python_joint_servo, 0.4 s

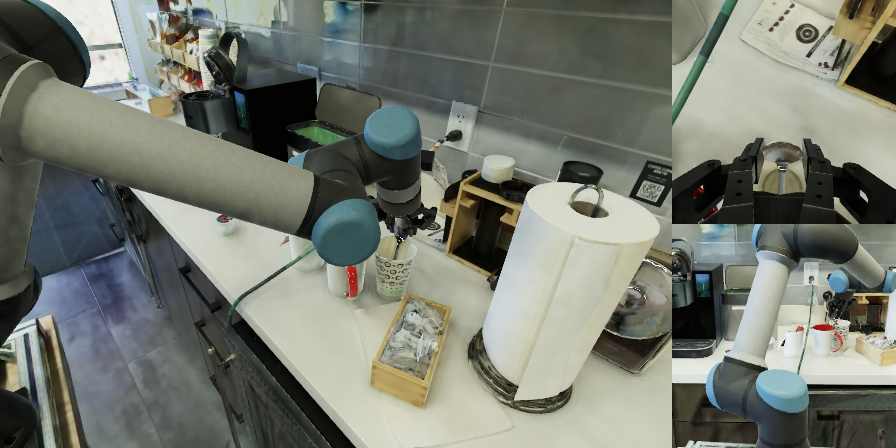R joints -214 -61 85 -132 -64 -57, 738 -200 141, 46 22 -86, 45 -89 2, 32. Camera 225 -577 555, 55 63 -55, 75 -66 1
arm.servo_j([-3.728, -1.057, 1.488, -2.297, -1.119, -0.994])
arm.gripper.move(0.032)

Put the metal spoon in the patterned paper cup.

arm.servo_j([-3.731, -1.068, 1.486, -2.283, -1.118, -0.998])
arm.gripper.move(0.046)
